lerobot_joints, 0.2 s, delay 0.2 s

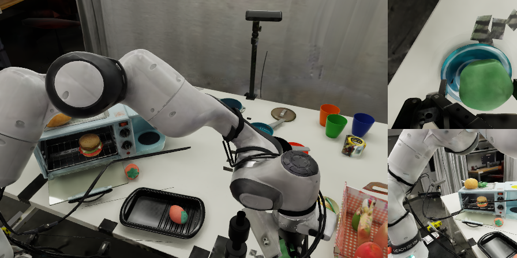R joints -25 46 -45 -106 49 139 -31, 264 -608 43, 6 -11 -99, 90 43 0, 82. Camera -211 -453 783, 78 16 -60, 20 -98 0
{"j1.pos": -25.2, "j2.pos": 45.5, "j3.pos": -44.8, "j4.pos": -105.6, "j5.pos": 49.4, "j6.pos": 139.2, "j7.pos": -31.5, "grip.pos": 94}

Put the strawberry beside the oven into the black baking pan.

{"j1.pos": -19.8, "j2.pos": 32.9, "j3.pos": -48.1, "j4.pos": -113.4, "j5.pos": 43.6, "j6.pos": 136.1, "j7.pos": -39.9, "grip.pos": 93}
